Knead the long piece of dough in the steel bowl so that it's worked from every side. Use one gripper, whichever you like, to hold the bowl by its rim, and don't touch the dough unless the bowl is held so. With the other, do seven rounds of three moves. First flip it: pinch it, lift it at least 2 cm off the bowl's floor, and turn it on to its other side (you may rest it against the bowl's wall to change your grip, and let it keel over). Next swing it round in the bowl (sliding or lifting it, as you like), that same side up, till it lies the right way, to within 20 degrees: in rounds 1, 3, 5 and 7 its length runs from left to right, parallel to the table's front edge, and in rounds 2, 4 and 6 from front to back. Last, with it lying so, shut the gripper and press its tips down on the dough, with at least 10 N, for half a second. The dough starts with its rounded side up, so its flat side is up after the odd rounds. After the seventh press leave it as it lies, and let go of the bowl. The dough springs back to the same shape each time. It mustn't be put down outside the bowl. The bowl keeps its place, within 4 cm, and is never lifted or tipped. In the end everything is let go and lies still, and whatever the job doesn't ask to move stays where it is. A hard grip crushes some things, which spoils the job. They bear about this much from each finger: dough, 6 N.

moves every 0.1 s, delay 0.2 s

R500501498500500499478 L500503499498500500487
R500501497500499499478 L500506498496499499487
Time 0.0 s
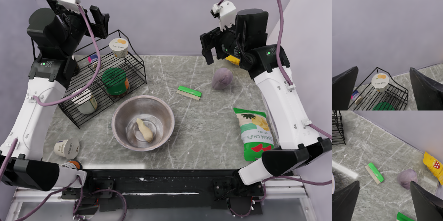C560 R540620384467542584587479545086 L442593390525483595597506476086

R497502490499498497484 L503509493492499498491
R493502484499496496500 L506510487490499497500
R488502473500494493500 L511510478486499495500
R486501465501492491500 L512506469484499494500
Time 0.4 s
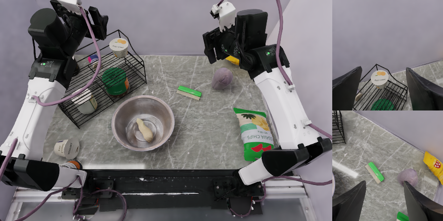C560 R539622383466544583586479546065 L443597390525490596597505475074

R486498457502490489500 L513500460484498493500
R486494454503489489500 L513496454484497492500
R490495461503491490500 L510496459486497493500
R490500462502491490500 L509500461485496493500
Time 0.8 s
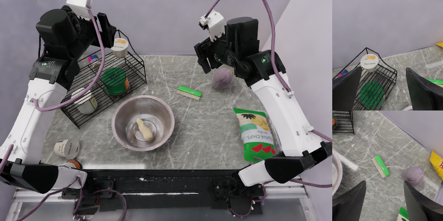C560 R532623373461548578578473556065 L450602383526506596596496474074

R488503463502491489500 L508506464484496494500
R486505461502490488500 L510508463483496495500
R484505458503488488500 L512510463483496495500
R485505459503488488500 L511512464483495496500
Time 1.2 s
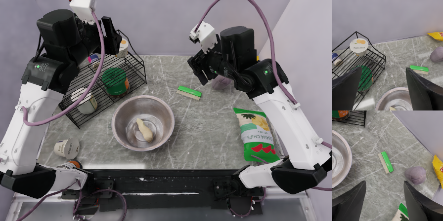C560 R525624361456551574568466565065 L456604373527520594596488475074

R487505461504488489500 L510516467483495496500
R487506462504487489500 L510522470482495497500
R486509463504486488500 L511527472482494498500
R488508467504487489500 L511527476483494499500
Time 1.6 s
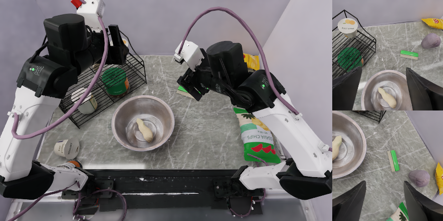C560 R518627348449555567554459574065 L461608362527534590596482478074

R488510468505486489500 L512530477483494500500
R488512469506486489500 L510532479483494501500
R490511472506487490500 L508529481485494501500
R490511473506486491500 L508533483486494502500
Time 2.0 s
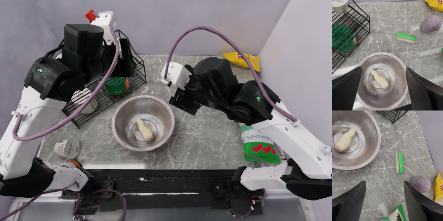C560 R511631337445559559536453581065 L467617354526550583596479483074

R491511476506486491500 L508537485487494503500
R491512477506486491500 L508542486487494504500
R491512480507485492500 L507546488487494505500
R491513480507484492500 L505545491488494506500
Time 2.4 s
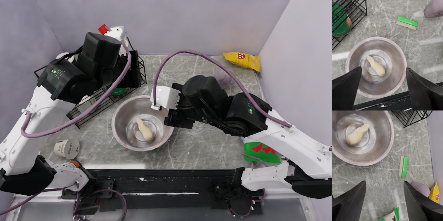C560 R506636328442563551518448584065 L471628349523562575597480487074

R491514482507484493500 L505547492489494506500
R492505488507488497500 L503533495493495505500
R491506489507487498500 L502534496494495505500
R490507489507486498500 L502533498495495505500
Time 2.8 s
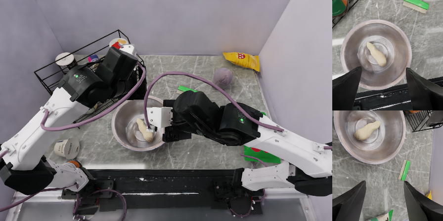C560 R503643321442568544499445584065 L473642345517573567598484492074

R488511485507484497500 L503541498494496507500
R486518483507480496500 L504544499494496507500
R486523483508478495500 L505544501495496507500
R489517488507481497500 L504533503497496505500
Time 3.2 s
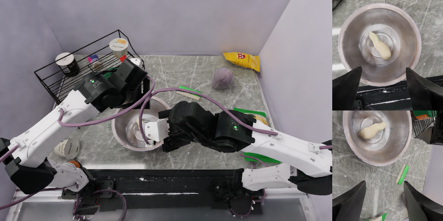C560 R501649318441570540484442580065 L473654342511579560599491495074

R489517489507480497500 L503528503498496505500
R489515490506481498500 L502523504500497504500
R491512491505484499500 L501518504500497503500
R492512491505485499500 L500515503500498503500
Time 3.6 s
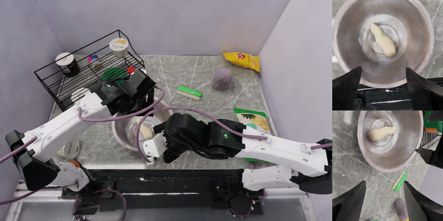C560 R500659315441574533466441573065 L474665342505583555600497496074

R492509493505486500500 L501510504501498502500
R493509494504487500500 L500508503501498502500
R495504495503490501500 L500507503501498502500
R495501496503492502500 L500504503502498502500
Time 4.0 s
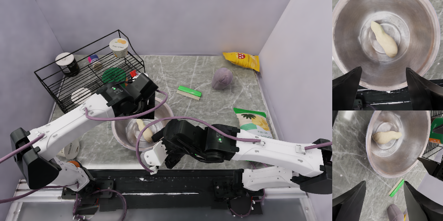C560 R499665313442576528454441567065 L474669341503585553600499497074

R495501496502493502500 L500503504502498502500
R496503496502493502500 L499502504502498502500
R497503496502493502500 L499501504502498502500
R497501497501495502500 L499501504502498502500
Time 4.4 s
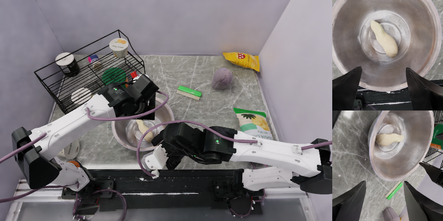C560 R499667313442577526450441563065 L474670341503585553600499497074

R498500497501495502500 L499501503
R498500498501496502500 L500500502
R498500497501496502500
R498498497501497502500
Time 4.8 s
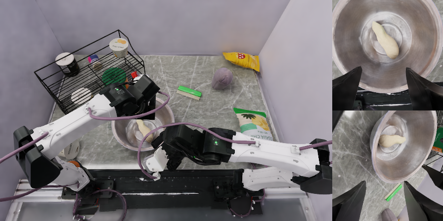C560 R499670312442578525447441561065 L474670342500584554600501498074

R497495498500497503500
R497494498500498503500
R497494498500498503500
R497494498501498503500
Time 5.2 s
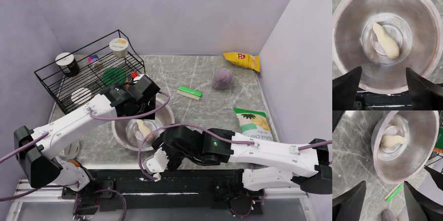C560 R499671312442578524446442561065 L474670342500584555600501499074

R498494499501498503500
R498495499500498503500
R499498499
hold
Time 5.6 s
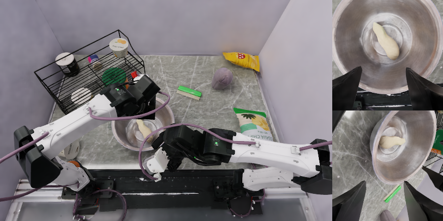C560 R498669312440576524447440560065 L474670342500584555600501499074

R500503499
R501503500
R501502501
hold
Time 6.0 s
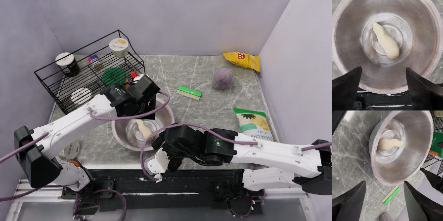C560 R498669311439576523447440559065 L474670342500584555600501499074

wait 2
R499501501
R497501501501500501500
R495504504
R494508507501499502500
R492513511
R492518515501499502500
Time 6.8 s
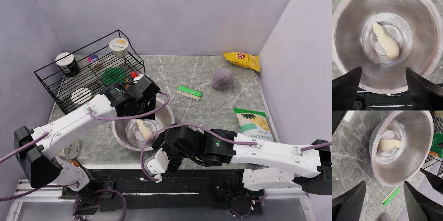C560 R497670311438575522447439559065 L474670342500584555600501499074

R491524518
R490529519501500502500
R489531518
R489530517
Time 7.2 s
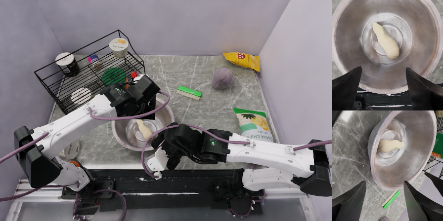C560 R497677316438575523447439559065 L474670342500584555600501499074

R489528515
R490524513501500502500
R491516509
R491513507
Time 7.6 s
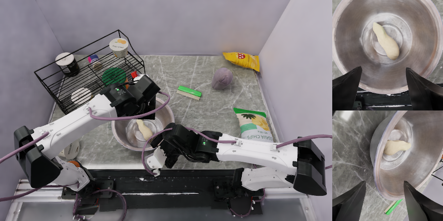C560 R495688320439576523447439559065 L474670342500584555600501499074

R493512506
R496514506500501501500
R498512506
R498510505
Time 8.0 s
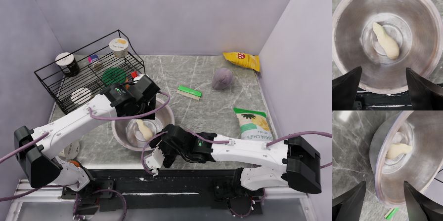C560 R494692321438575523447438558065 L474670342500584555600501499074

R498508505499501499500
R499510504
R500511504
R500510503
